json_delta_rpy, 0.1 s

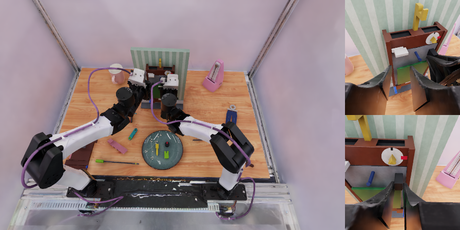R 438 -43 255, 100 -2 5, -2 -100 1, 14. L 410 53 290, 94 -33 -1, -33 -95 1, 33. Camera -120 -49 917, 50 -1 -86, 1 -100 2

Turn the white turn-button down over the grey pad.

{"right": {"grip": 0.00}, "left": {"position": {"x": 4.1, "y": -1.6, "z": 0.4}, "rotation": {"roll": -0.1, "pitch": -0.1, "yaw": -0.2}, "grip": 0.39}}
